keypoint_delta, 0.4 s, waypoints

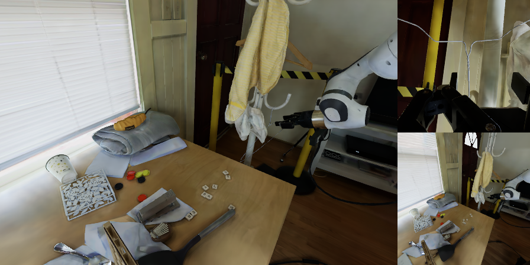R 417 467 896, -55 45 70, -74 12 -66, 71. Camera 616, 2 52 85, 100 -4 0

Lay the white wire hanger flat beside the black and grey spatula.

R469541547484474495522473537
